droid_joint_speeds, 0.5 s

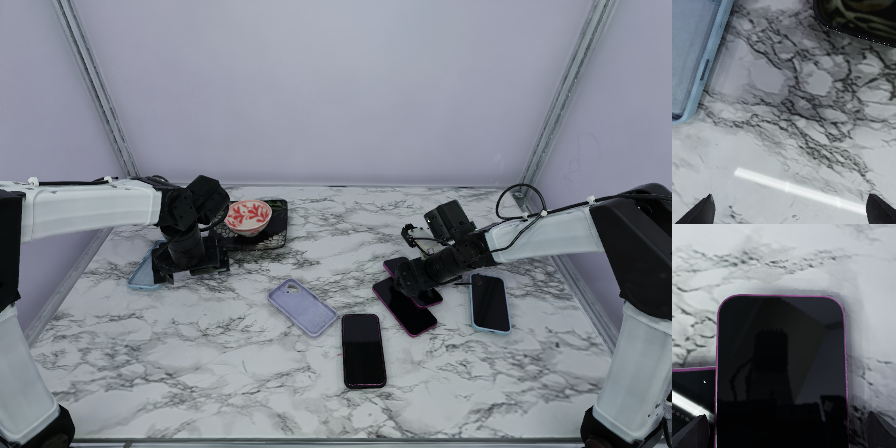R joints 28 106 58 -12 -5 5, 369 -185 20, 42 32 -85, 44 -89 -11, 89. L joints -26 102 72 -50 -13 -42, 338 277 67, 27 14 -95, 30 -95 -6, 89. Camera -180 -1 645, 76 -1 -65, 0 -100 1

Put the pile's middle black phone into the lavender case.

[0.00, 0.00, 0.00, 0.01, 0.00, 0.01, 0.04, 0.46, -0.06, -0.07, 0.09, 0.24, 0.77, 0.04]
